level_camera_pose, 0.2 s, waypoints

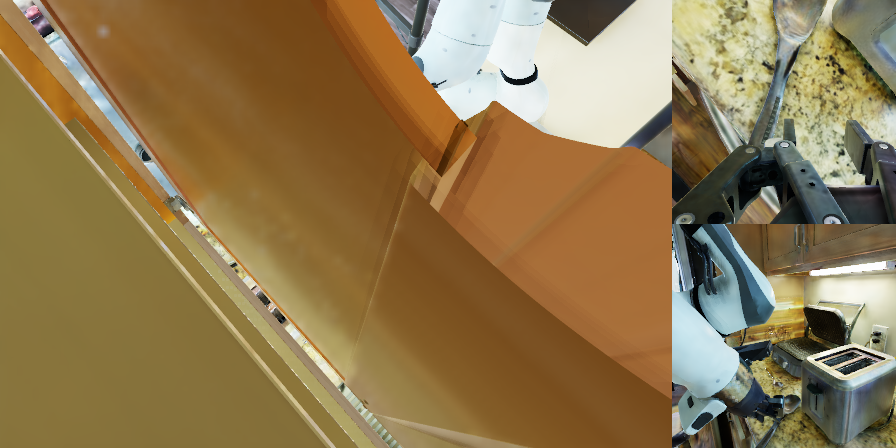R 82 1126 415, -20 84 -50, -97 -23 0, 42. Camera 1484, 0 93 35, 100 0 0
R521781354480584450403477500042

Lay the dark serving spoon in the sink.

R526785355483588456402490516042
